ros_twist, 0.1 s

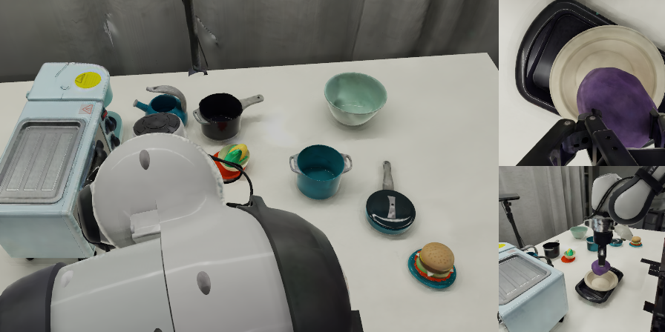R 458 79 114, 0 1 -100, -41 91 0, 41. Camera -26 -22 938, 63 -5 -77, -8 -100 -1

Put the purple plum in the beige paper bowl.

twist: {linear: {x: 0.004, y: 0.000, z: -0.019}, angular: {x: 0.00, y: 0.00, z: 0.00}}
gripper: {position: 0.001}
